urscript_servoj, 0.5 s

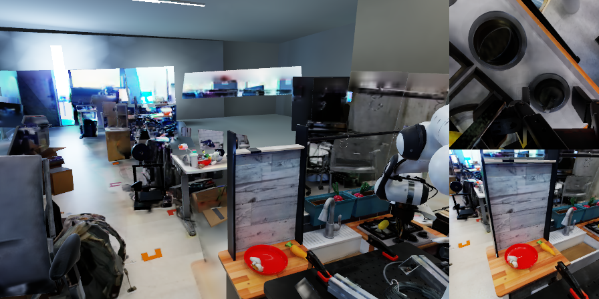R joints -37 76 -8 -69 12 145 -97, 509 -480 -3, 0 0 -100, -74 67 0, 51. Camera -240 619 691, 92 -30 -24, -31 -95 0
servoj([-0.6455, 1.3275, -0.1348, -1.2083, 0.2076, 2.5383, -1.6866])
rq_move(107)

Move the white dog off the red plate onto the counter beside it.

servoj([-0.5945, 1.1749, -0.1412, -1.4089, 0.2197, 2.5813, -1.6481])
